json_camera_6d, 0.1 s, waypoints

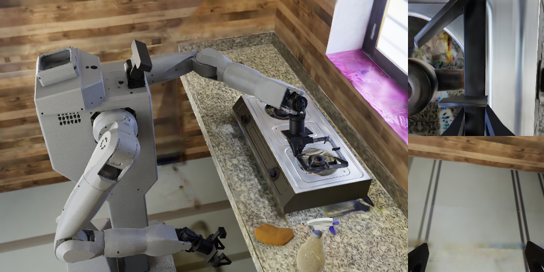R 88 493 1913, 77 42 47, 25 48 -84, 89. L 361 67 1789, 8 93 37, -97 15 -17, 18. Base. Camera 1361, 0 -77 -64
{"right": {"position": [0.088, 0.493, 1.913], "rotation": [0.579, -0.771, -0.265, 0.253, 0.479, -0.840], "gripper": 0.089}, "left": {"position": [0.361, 0.067, 1.789], "rotation": [0.214, 0.349, -0.912, -0.974, 0.149, -0.171], "gripper": 0.018}, "base": [0.000, 0.000, 0.000]}

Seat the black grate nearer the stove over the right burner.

{"right": {"position": [0.088, 0.494, 1.914], "rotation": [0.575, -0.772, -0.271, 0.251, 0.482, -0.840], "gripper": 0.089}, "left": {"position": [0.361, 0.070, 1.792], "rotation": [0.213, 0.350, -0.912, -0.974, 0.147, -0.171], "gripper": 0.000}, "base": [-0.001, 0.001, 0.000]}
